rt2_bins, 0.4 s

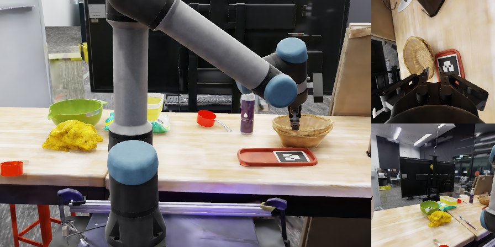R 246 -505 121, 43 -30 -85, -81 29 -51, 28. Camera -909 17 563, 93 -14 -35, -15 -99 0

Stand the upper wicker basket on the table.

0 136 121 111 127 127 130 171
